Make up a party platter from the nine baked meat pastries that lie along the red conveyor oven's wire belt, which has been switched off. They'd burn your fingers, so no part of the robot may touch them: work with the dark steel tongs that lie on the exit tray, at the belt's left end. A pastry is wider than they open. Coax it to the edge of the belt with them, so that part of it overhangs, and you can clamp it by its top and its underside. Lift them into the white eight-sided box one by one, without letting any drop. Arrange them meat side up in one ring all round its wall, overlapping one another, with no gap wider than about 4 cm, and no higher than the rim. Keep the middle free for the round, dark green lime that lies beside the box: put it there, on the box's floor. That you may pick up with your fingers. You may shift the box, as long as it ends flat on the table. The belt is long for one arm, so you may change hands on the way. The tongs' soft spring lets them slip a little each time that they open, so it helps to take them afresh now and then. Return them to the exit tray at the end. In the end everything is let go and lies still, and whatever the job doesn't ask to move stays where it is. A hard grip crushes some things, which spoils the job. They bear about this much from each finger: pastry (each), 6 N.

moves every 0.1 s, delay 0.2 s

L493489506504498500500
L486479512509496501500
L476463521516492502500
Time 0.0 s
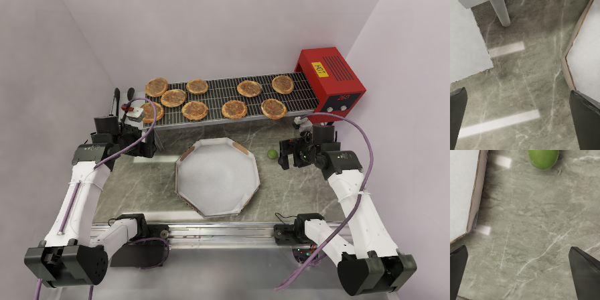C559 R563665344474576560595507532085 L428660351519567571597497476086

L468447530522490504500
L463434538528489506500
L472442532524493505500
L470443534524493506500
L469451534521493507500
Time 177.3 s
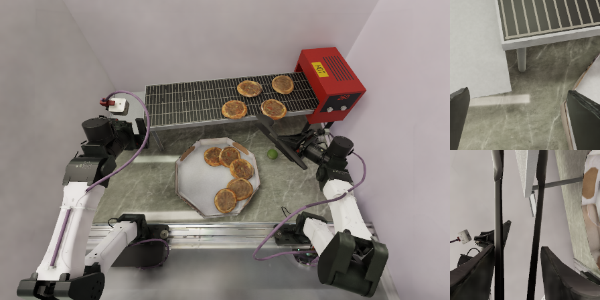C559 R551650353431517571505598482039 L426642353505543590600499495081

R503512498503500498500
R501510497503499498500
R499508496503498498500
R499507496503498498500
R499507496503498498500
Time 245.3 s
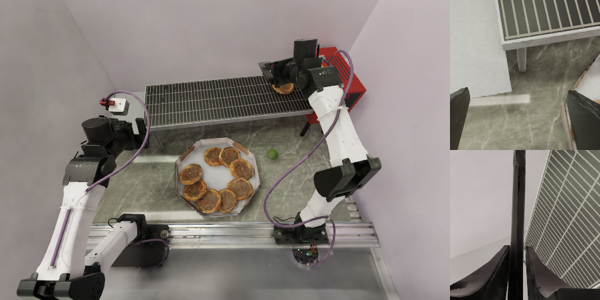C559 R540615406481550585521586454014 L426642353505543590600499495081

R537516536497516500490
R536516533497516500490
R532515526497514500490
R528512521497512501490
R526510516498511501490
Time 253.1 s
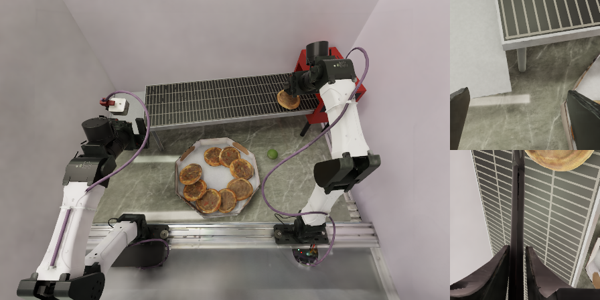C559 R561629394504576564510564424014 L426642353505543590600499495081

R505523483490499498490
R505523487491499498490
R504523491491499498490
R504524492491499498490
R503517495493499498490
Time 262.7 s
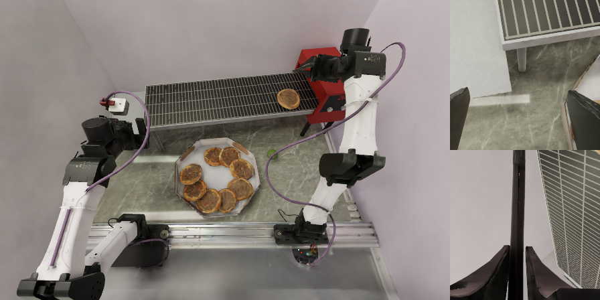C559 R571614404486563576488575435014 L426642353505543590600499495081

R500499502
hold
hold
hold
hold
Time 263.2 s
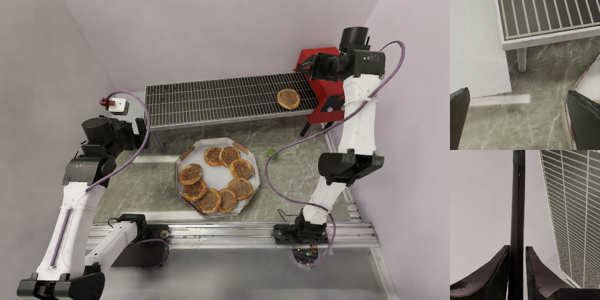C559 R571613404489563577487576436014 L426642353505543590600499495081

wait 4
R500507501498500501490
R500515502496500501490
R500524504493500502490
R501532506490500502490
R501536507489500503490
R502540507487501503490
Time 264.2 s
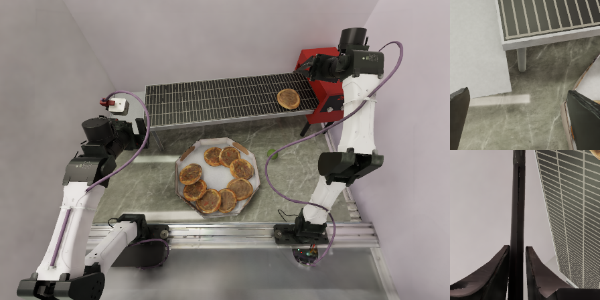C559 R571616405489566575487574434014 L426642353505543590600499495081

R502537504488501503490
R502536502488500503490
R501532500489500503490
R501530498489500503490
R501529497490500503490
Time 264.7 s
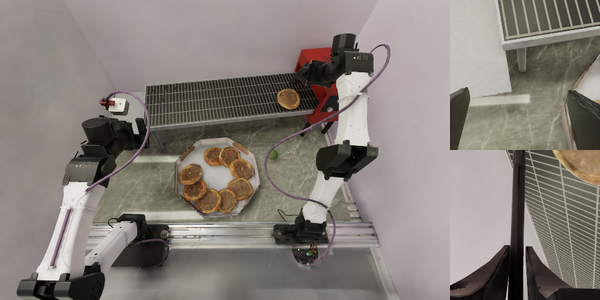C559 R571627408488573567485565426014 L426642353505543590600499495081

R502528497490500503490
R501523492490500503490
R500524487489500503490
R499524483487500503490
R498525479486500503490
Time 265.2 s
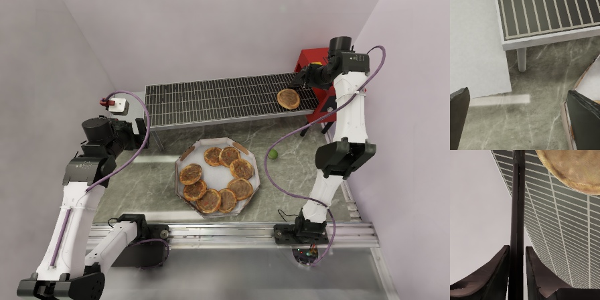C559 R571630408488575565485563424014 L426642353505543590600499495081

R498526474485500503490
R497527470483501504490
R495525462482501504490
R494523455482501504490
R492520448483500504490
R490517444484500503490
R490514449486500503490
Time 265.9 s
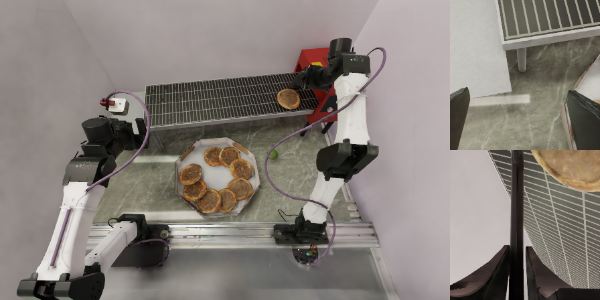C559 R571630404488576563484562423014 L426642353505543590600499495081

R490512455488499503490
R491512461489499502490
R492512465489499502490
R493512468490499502490
R493512470490499502490
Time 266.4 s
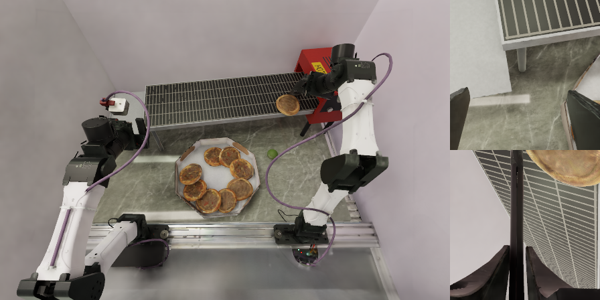C559 R569629395487578561483559421014 L426642353505543590600499495081

R494513473490499502490
R495513475490499502490
R495507478492499502490
R495501478494499502490
R496494481497499501490
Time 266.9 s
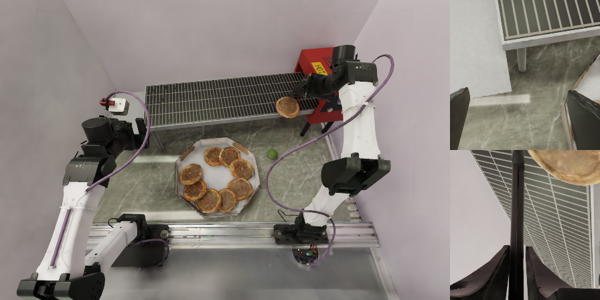C559 R569629393487578561483559421014 L426642353505543590600499495081

R496486483500499500490
R497476487505499499490
R498468491510499498490
R499455484517499498490
R498444474522498497490
R498443462524495499490
R498452455523493500490
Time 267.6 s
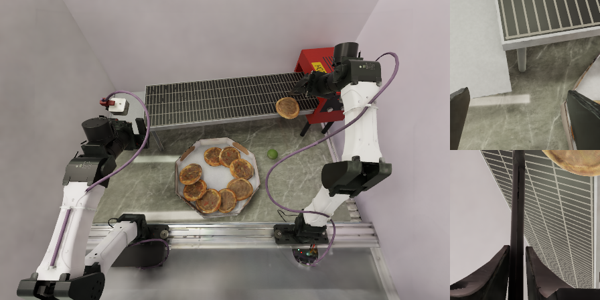C559 R568621390487573567484565425014 L426642353505543590600499495081

R499465455521491501490
R500480471515492501490
R498487473515490501490
R494491471517487501490
R493496468517487501490
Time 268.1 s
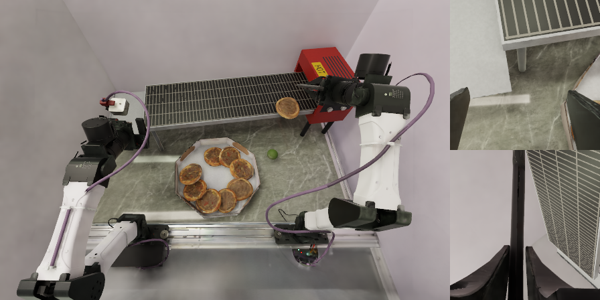C559 R567608374483557580486579441014 L426642353505543590600499495081

R490496462521485501490
R486496462525482500490
R488500471522484499490
R487508476521483498504
R487514479521482497500
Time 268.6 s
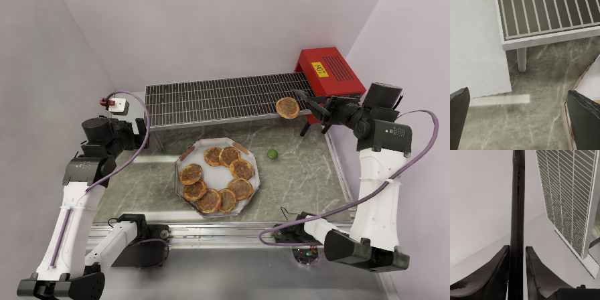C559 R566612359471543586489587452014 L426642353505543590600499495081

R488522480520483497500
R489526479519483497507
R488524480520482496500
R488529480520482495500
R490521485516485495500
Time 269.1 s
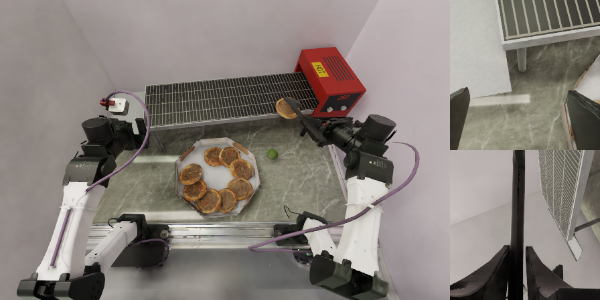C559 R563623352459529586493594466014 L426642353505543590600499495081

R490523485515485494514
R491525485514486493505
R493535484513487493500
R494539487510490495504
R495535491509492496508
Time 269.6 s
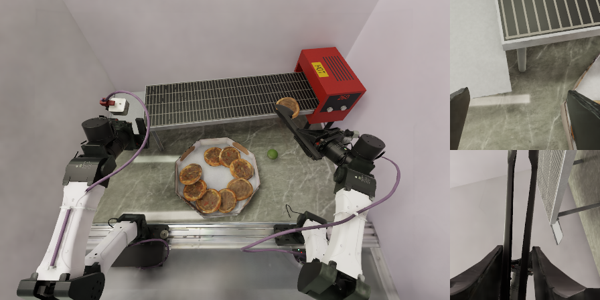C559 R561635347448520583499597476020 L426642353505543590600499495081

R496529494508494496507
R500523497507496496507
R502518498507498496507
R503516499506499497500
R503516499505499497500
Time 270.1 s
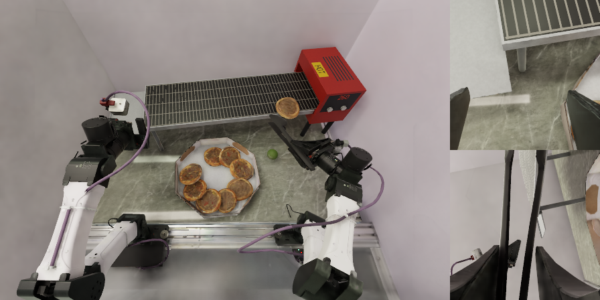C559 R560646346446518582502598480035 L426642353505543590600499495081

R502512498504499498500
R503510499504499498500
R504511500503500498500
R506512500
R506513500502501499500
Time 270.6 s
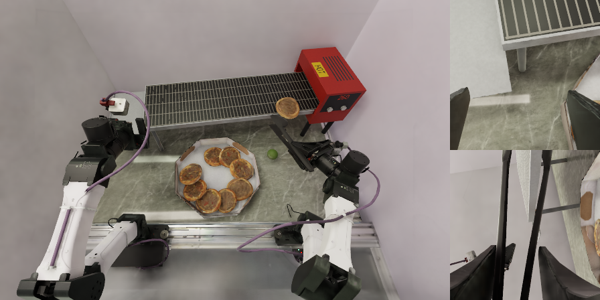C559 R562649347447516583503598482035 L426642353505543590600499495081

R505512500
R502511499
R501508498
R501507498
R501508497
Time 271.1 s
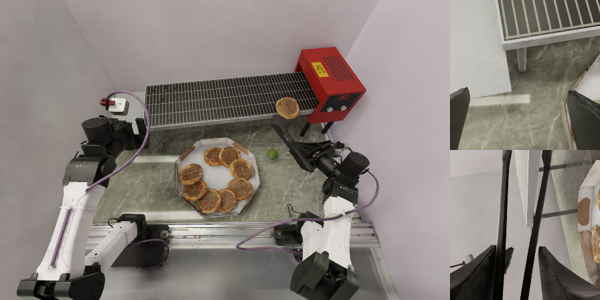C559 R563650347448516584503599483035 L426642353505543590600499495081

R501508497
R500507497
R499503498
R498501498
hold
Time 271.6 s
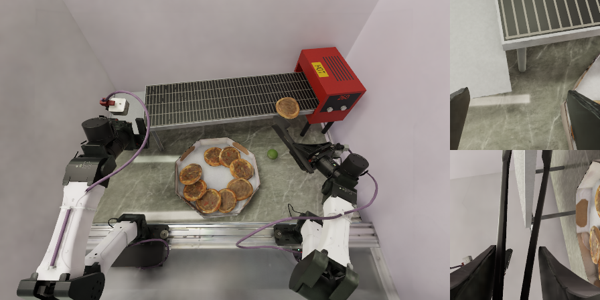C559 R564652347449516584503599483035 L426642353505543590600499495081

hold
hold
hold
hold
R505498504499502500500
